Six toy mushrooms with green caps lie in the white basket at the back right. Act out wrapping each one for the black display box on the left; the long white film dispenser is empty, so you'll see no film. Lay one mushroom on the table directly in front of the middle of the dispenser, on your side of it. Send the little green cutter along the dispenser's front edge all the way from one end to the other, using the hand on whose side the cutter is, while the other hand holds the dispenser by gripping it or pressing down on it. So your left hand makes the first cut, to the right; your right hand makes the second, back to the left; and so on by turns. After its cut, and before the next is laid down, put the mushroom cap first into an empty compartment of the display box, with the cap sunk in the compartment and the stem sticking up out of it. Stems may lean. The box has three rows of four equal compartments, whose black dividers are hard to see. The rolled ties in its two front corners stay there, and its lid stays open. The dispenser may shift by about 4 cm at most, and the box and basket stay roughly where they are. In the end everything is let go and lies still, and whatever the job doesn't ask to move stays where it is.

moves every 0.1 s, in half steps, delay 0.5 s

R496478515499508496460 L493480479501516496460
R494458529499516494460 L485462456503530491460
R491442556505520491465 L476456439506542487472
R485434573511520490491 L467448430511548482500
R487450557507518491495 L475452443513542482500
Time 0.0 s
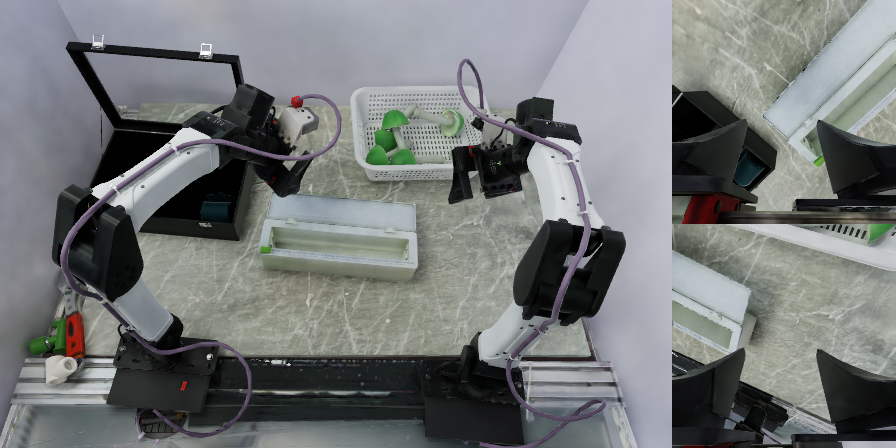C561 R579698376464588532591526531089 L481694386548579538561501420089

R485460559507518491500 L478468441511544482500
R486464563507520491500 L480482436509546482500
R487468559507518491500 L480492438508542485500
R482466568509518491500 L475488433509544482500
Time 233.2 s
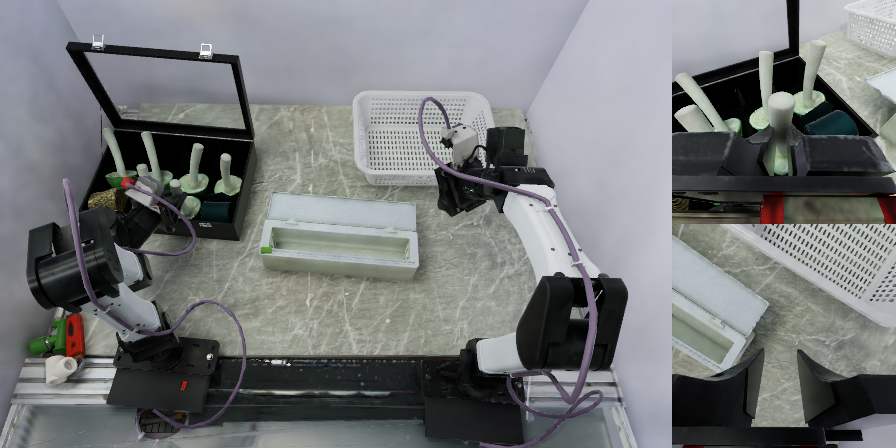C561 R568699376466578552586503551041 L424707384545506589588512455011

L495492497507498503490
L495492497507498503490
L495492497505498503490
L496492499
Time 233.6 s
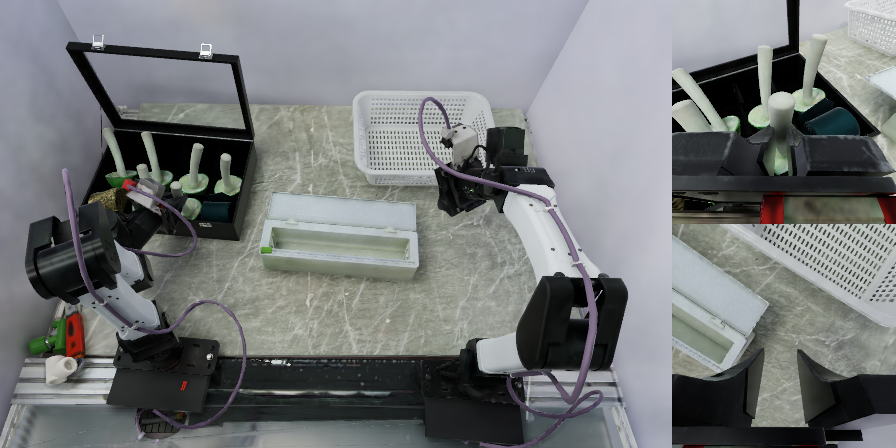C561 R568699376466578552586503551041 L424709384545506589588512455011

L496492501
L496492501
L498492500
L498494500
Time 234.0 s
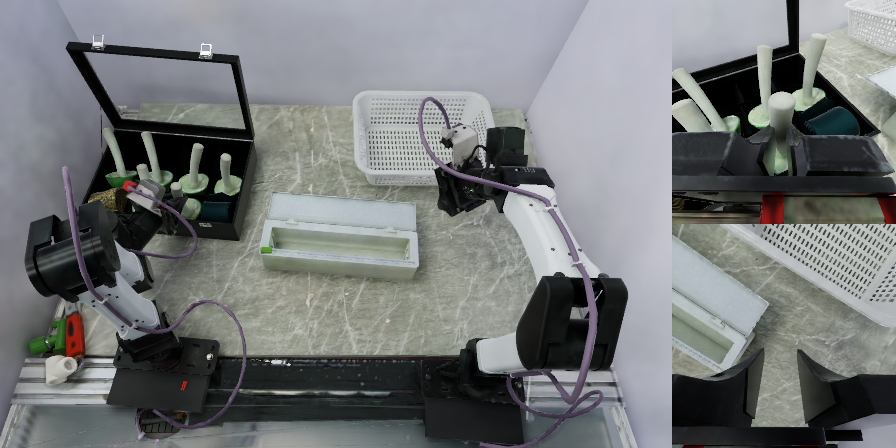C561 R568699376466578552586503551041 L424709383544505589589513455011

L500496500
hold
hold
hold
hold
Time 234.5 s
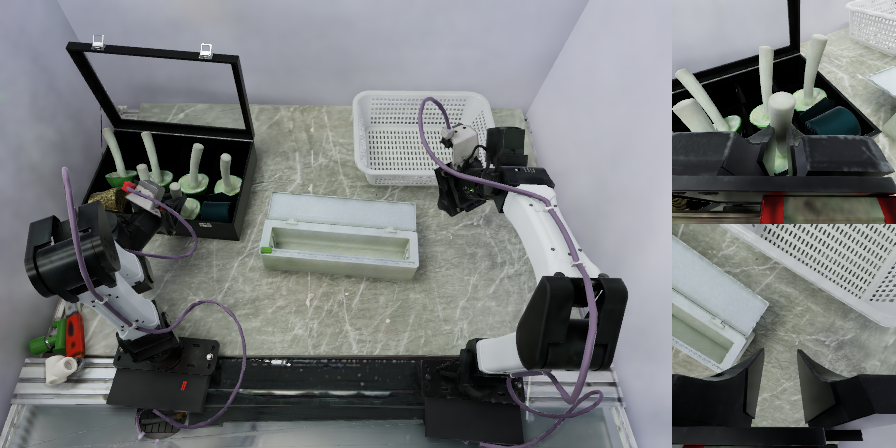C561 R568699376466578552586503551041 L423708383544505590589513456011

hold
L500500500500500500534
L500498500500500500534
L500498500500500500529
hold
L493486483
L486474466
L479452447
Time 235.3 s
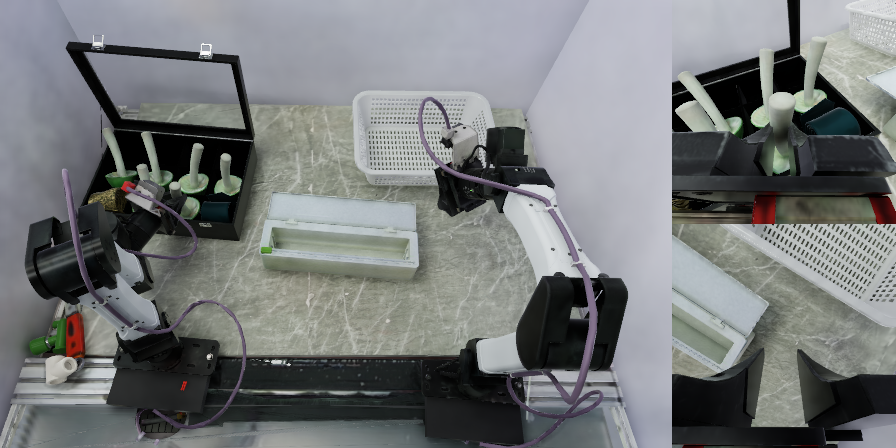C561 R568699376466578552586503551041 L423708383544504590589514456028

L482450438495504497500
L487454429487508494500
L488460427482510489500
L498482450479512485500
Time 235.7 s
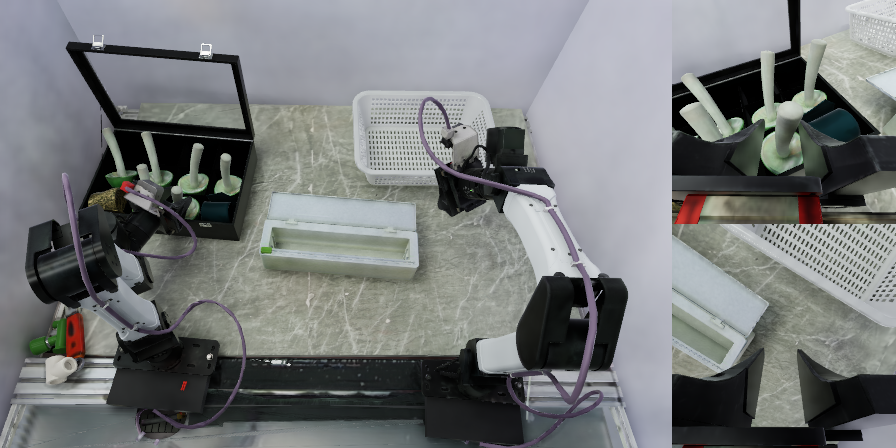C561 R568699376466578552586503551041 L422706382543503590589515457044

L508500472481512483500
L515522492481512481500
L510522498483508484500
L506510501490506489500
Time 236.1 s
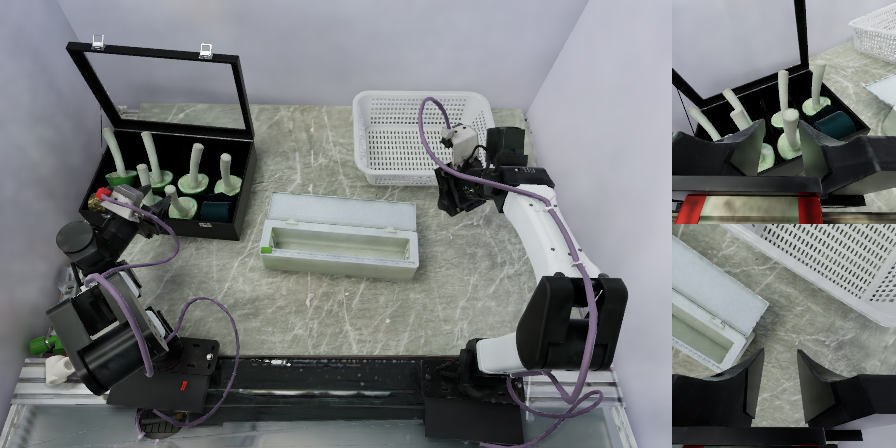C561 R568699376466578552586503551041 L416692373539499592589524462044

L503504504493504493500
L503496504
L501494504
L500496502
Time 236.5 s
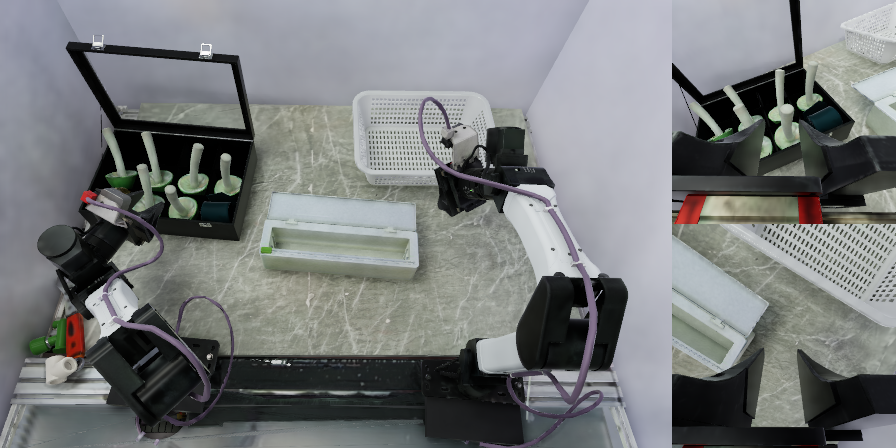C561 R568699376466578552586503551041 L416690368542502591589519459044

hold
hold
hold
hold
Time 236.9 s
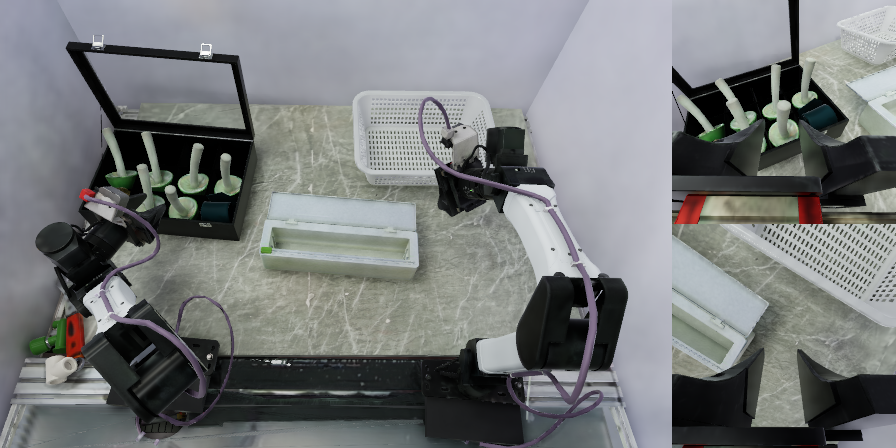C561 R568699376466578552586503551041 L416692368543504590589513457044

hold
hold
hold
hold
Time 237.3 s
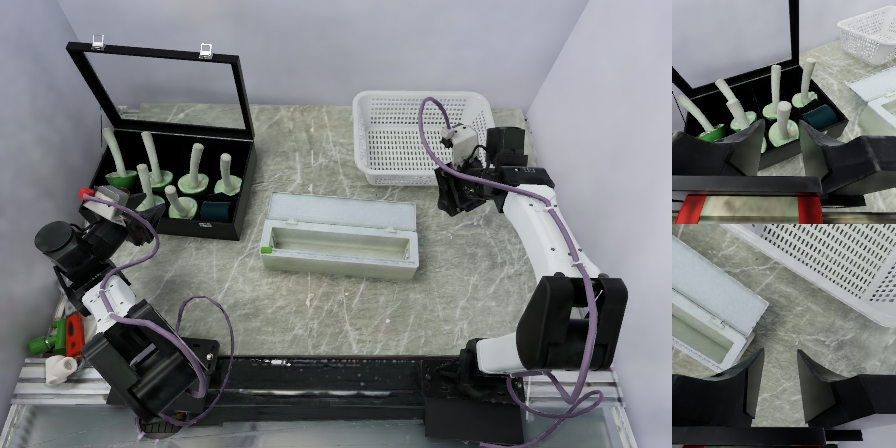C561 R568699376466578552586503551041 L416692368543504590589513457044

hold
hold
hold
hold
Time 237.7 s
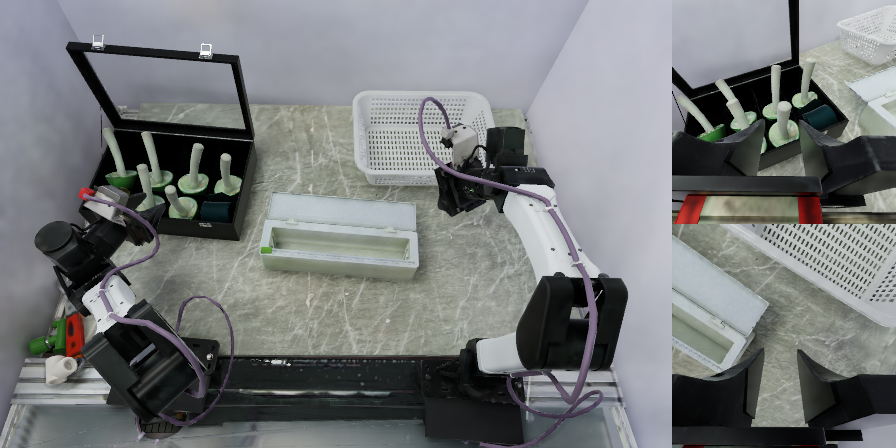C561 R568699376466578552586503551041 L416691368543504590589513457044

done
